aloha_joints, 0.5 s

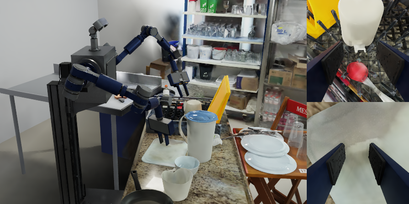R joints -25 92 -1 -65 63 65 14, 403 -22 20, 15 21 -97, 83 -55 1, 36. L joints -42 60 117 -79 132 58 120, 511 487 154, 37 -47 -80, -77 -64 2, 50. Camera 521 -1774 918, -10 93 -34, 99 11 0
[-0.738, 1.044, 2.046, -1.386, 2.312, 1.020, 2.093, 0.58, -0.430, 1.605, -0.016, -1.139, 1.108, 1.141, 0.248, 0.42]

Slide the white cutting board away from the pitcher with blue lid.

[-0.738, 1.044, 2.046, -1.386, 2.312, 1.020, 2.093, 0.58, -0.434, 1.636, -0.015, -1.118, 1.093, 1.151, 0.278, 0.42]
